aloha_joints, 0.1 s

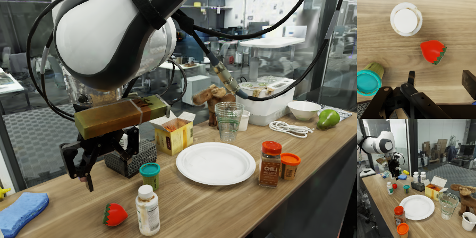R joints 16 36 5 -93 -5 131 31, 658 248 100, 4 1 -100, 14 99 2, 64. Camera 289 432 376, 63 -68 -37, -74 -67 -4
[0.282, 0.632, 0.093, -1.620, -0.095, 2.288, 0.544, 0.77]

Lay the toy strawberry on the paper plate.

[0.288, 0.614, 0.096, -1.648, -0.090, 2.259, 0.560, 0.76]
